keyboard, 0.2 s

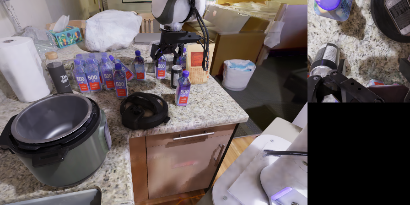R 56 345 724, -8 100 5, -94 -5 -35, 88. Camera 522, 0 62 79, 100 0 0

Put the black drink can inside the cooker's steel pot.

> d14 r1 w19 e6
